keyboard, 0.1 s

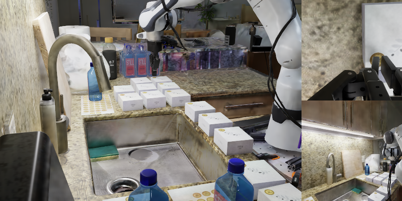R 18 391 1586, 0 100 -1, 22 -1 -98, 4. Camera 459, 0 32 95, 100 0 0

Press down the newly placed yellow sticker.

> d1 f3 s1
